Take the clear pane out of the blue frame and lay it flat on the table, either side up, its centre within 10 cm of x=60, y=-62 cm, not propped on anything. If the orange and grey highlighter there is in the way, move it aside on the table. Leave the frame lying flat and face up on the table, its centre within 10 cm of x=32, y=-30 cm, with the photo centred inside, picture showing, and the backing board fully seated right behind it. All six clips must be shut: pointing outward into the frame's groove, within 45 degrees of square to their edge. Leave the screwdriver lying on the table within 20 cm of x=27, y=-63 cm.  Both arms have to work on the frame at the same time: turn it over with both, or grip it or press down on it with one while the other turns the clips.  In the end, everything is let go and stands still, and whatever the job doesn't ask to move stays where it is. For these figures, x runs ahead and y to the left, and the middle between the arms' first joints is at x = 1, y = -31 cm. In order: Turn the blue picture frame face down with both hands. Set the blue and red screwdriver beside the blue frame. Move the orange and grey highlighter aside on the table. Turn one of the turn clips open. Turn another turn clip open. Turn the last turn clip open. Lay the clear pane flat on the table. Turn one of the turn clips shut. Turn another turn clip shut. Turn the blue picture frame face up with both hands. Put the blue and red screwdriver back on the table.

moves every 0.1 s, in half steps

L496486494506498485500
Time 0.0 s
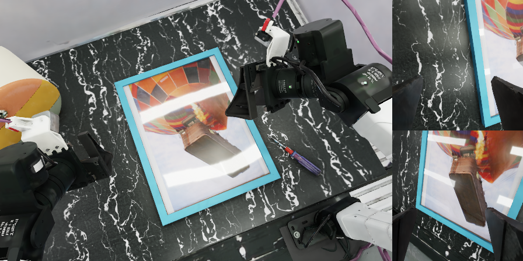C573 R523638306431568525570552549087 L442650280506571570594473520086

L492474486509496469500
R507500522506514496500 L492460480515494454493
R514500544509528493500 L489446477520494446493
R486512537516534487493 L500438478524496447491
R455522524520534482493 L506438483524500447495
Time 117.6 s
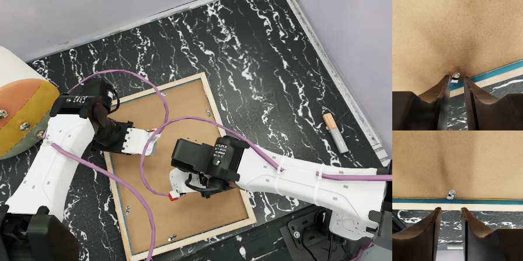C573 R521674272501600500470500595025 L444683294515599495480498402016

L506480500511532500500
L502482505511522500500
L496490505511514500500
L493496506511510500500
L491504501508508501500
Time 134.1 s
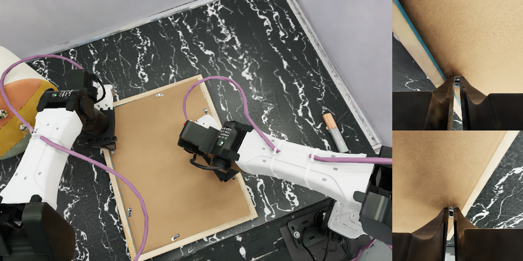C573 R521680275503600509579492560007 L442685295508599509599492506007

R501504496498512499494 L502504501
R501504496498506499494 L504504501
R500504496 L502504501
R500504496 L502504501
R500504496 L502504501
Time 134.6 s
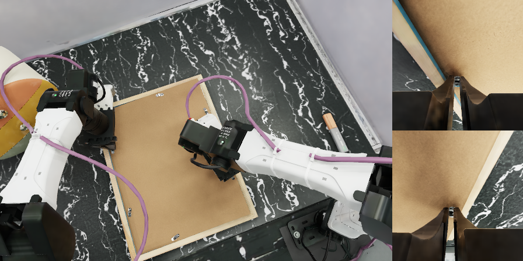C573 R521680275504600509582492556007 L442685295508599509599492506007

R500504496 L502504501
R500504496 L502504501
R505500493499500497514 L503502497500502500514
R507496492498500495507 L503500493498502499507
R507490492498500495505 L503494493498502499505
R508486495 L507490492
R511478493498500495500 L505482498
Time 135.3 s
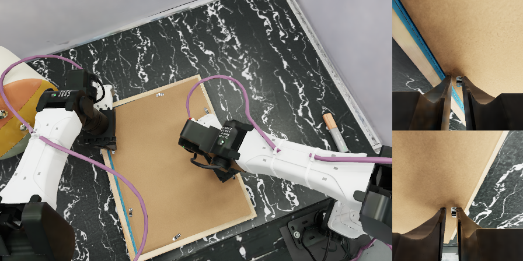C573 R521680275504600509583492556014 L441685295507599508599492507014

R512472492496500492500 L504476506503502499500
R514462490496500492500 L505476498500502500500
R512452492496498494500 L506476489496502499500
R490444498499496504500 L506462485
R471436504501496515500 L504450484496502499500
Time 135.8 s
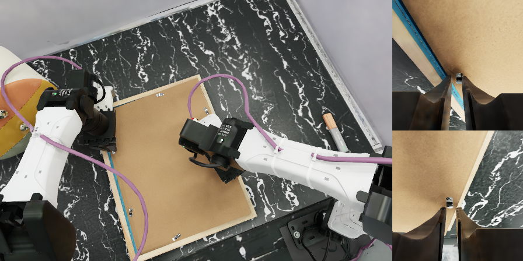C573 R523677274508599507583490556014 L442685293508600504599492507013

R457434512501496530500 L504436500502498501500
R453434517499498542500 L505424515508494501500
R467434526499502555508 L516426519515488501500
R477436534498504563508 L526436516515482501500
R492446538499504566514 L549448499512478502500
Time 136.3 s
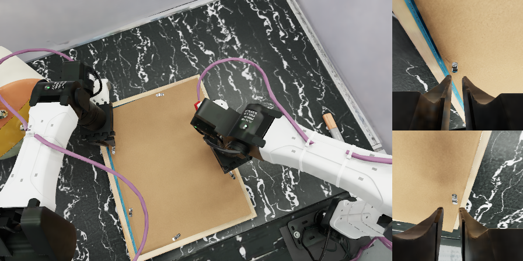C573 R521670280487599506587508549021 L443678296507599507599492513013

R501454539498504563508 L567446493514476503500
R497458542500504564513 L583444484514478503500
R493456542501502565508 L589440480516478504500
R484458530504496553506 L564440490518482503500
R482454532506496553508 L562442489518480503500
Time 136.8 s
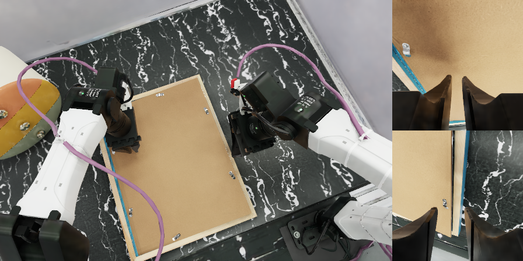C573 R526667288461592507587534536036 L459677291506600506597493521013

R483452534507496556508 L564448488518480503500
R487458529507498550506 L550450491516482504500
R493452536509500550508 L560448488518482504500
R488448538511498555508 L571448486518482503500
R487450534512496549506 L555448489518484503500
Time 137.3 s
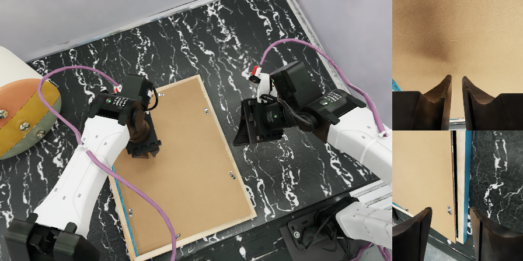C573 R529665295442581510580554527049 L471676287502600507595496530013

R493450540513500552508 L561446486518482503500
R491444541514498554508 L565446486518482503500
R490446533514498548506 L549450488516482502500
R497442542515500551508 L557450485516482502500
R495438543516502553508 L566448482516482502500
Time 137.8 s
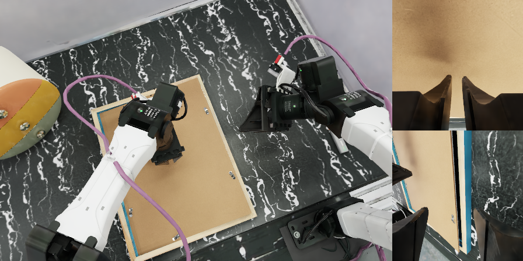C573 R532662303427567516569570520060 L484676283500600509593497537013

R493442536515500546506 L552448487516484502500
R500442545516504549509 L558446488516484502500
R500438551519504552508 L565444486516482502500
R501446543517502545506 L550444493516484502500
R505462538514504542506 L557450491515488501500
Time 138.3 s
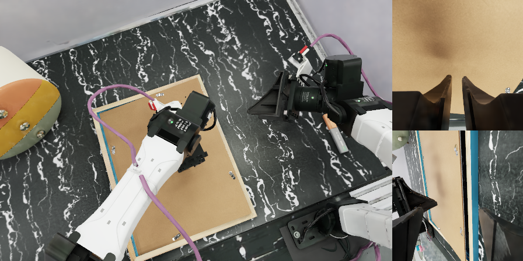C573 R536659312417549528554583514072 L497673280498599513590496543013

R503470531513502539506 L563460485512492502500
R504474523513500535505 L551464489512494502500
R501472520513500533500 L542472490509492504504
R494462517520496533500 L535476487507490505500
R495472509519496530500 L537474492507488503500
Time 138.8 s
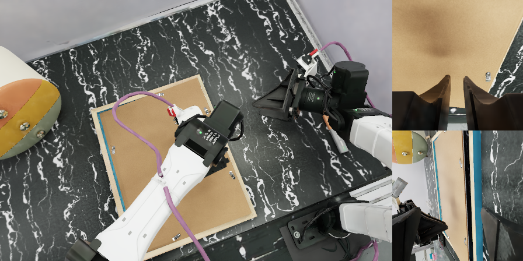C573 R539661315413535534540591509076 L508671277498599515589495545017

R498486506515498529500 L540472496509488504500
R497488503516496525500 L538474495509488504500
R493482502519494522500 L538476491509490504500
R491492495513494518500 L534478494512488502500
R493502489508492514500 L530476500513486500500
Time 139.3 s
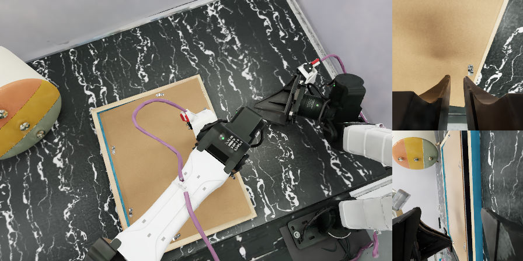C573 R540666315411527538530595504076 L517672275497598517587494550017

R495504485503492510500 L522474508513486500500
R495494490506492507500 L524480511513488499500
R493480495513490505500 L523486507513492500500
R493474497516490504500 L522490504513494500500
R493476497516490504500 L521486506513496499500
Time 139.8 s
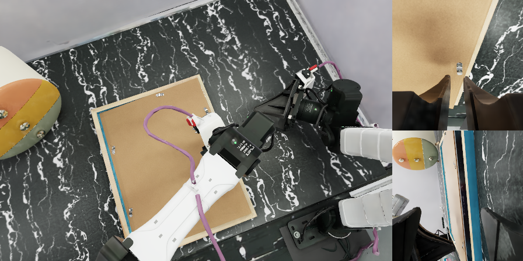C573 R540669314411527537529596500076 L521673275496598519584493554017

R493476495514490503500 L514484507511498498500
R493476495514490503500 L504484508511498500500
R493478497514490503500 L496490505508498501500
R494480498512492502500 L494494500507498505500
R496484500512496502500 L489498496504500506500
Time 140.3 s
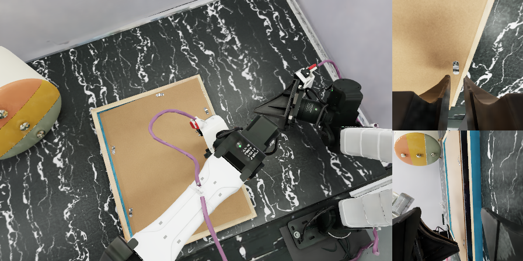C573 R539667313409524535527596504076 L523675274496598519583493555017

R497488503508498501500 L492492499507500505500
R499492504506498500500 L491492501505500504500
R499496502 L493488502507500503500
L494484504507500503500
L497484503508500501500
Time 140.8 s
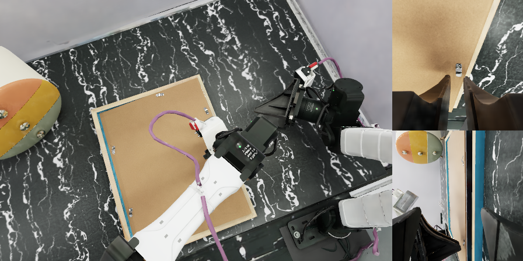C573 R539666313409522535526596508076 L522676274495598519583494555017

L497482503508500501500
L497482503508500501500
L497480503506500500500
L499478504505500498500
L501478503
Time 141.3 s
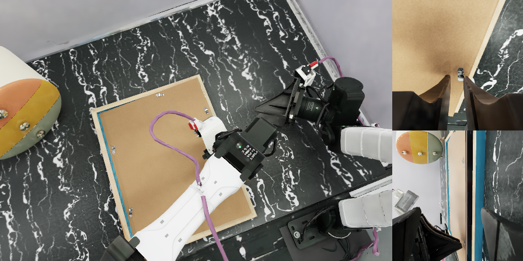C573 R539665314409522535526596508076 L521676274492598520583495555017

L502478501
L502482501
L502488501
hold
L501504498
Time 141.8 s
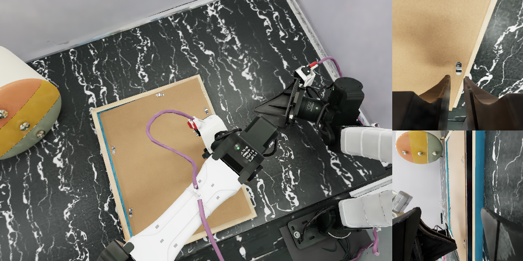C573 R539666314409522535526596507076 L521673275494597522583492555017

L501504498
L501504498
L501504498
L501504498
L501504498
L501504498
L500504500
hold
L500504500
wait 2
L503506499500498500500
L505508498
L508510496
L510512495
L514510503503498499500
L515510510503498497500
L511520511
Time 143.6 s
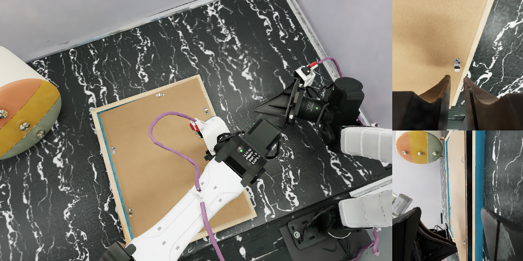C573 R539666314409522535526596507076 L523673274495597522583492555017

L508528512
L505530508
L501536503
L498538499497498503500
L498536499
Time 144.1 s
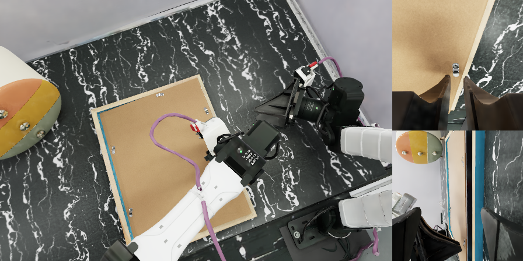C573 R539666314409522535526596507076 L523676274495597523583491555017

L498532499
L497536497
L495536496496498505500
L497530497
L500522500
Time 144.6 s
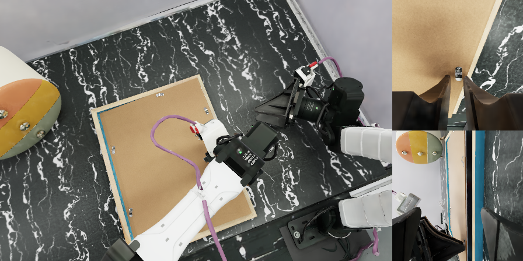C573 R539666314409522535526596507076 L523678274494597522583492555017

L499522502
L499522502499498502495
L497522501499498502495
L497522501499498502484
L497522501499498504488
L498516499499498502494
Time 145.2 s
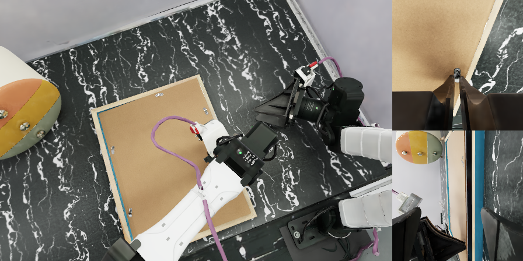C573 R539666314409523535526596507076 L523679274494597522583492556007

L498514499497498501494
L498510499497500501494
L499506497
L499506497
hold
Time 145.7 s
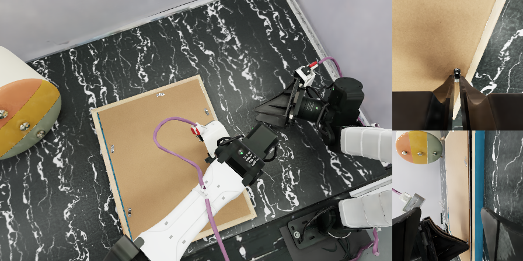C573 R539666314409522535526596507076 L523680274494597522583493556007

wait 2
L504486500500500494494
L510472502502502488494
L510460502504502484494
L508448501505502481494
L504434500507502475494
L504422500509502471494
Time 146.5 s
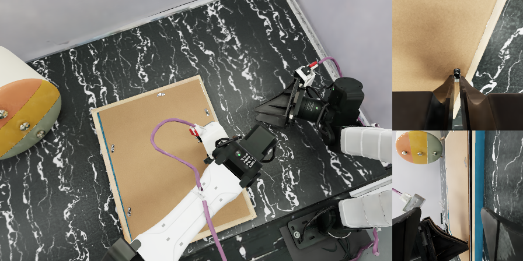C573 R539666314409522535526596507076 L523680273496597522582491556007

L504410501511502470494
L506398507513502466494
L502394505514502467494
L500394504514504467494
L497394503514504467494
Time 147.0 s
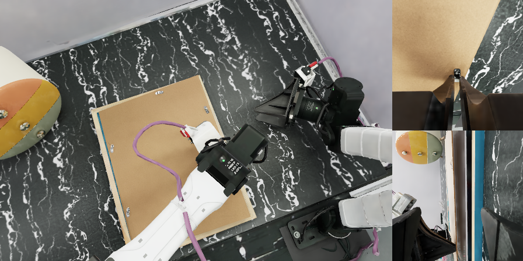C573 R539666314409522535526596507076 L522672272507597525580480557007

L495396502514504467494
L491398501514506467494
L489398500516506468494
L487400500516506470494
L488400498516506470494
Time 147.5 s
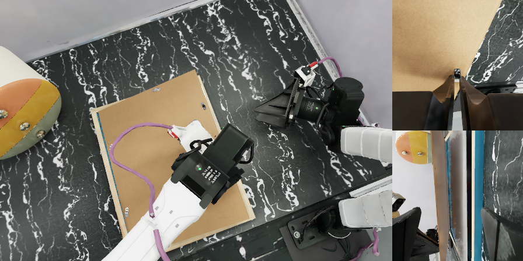C573 R539666314409522535526596507076 L519663271518594528576468556007

L486400497516506470494
L484402496518506468494
L481402495518508468494
L479402494518508468494
R501492515504508500500 L479402494518508468494
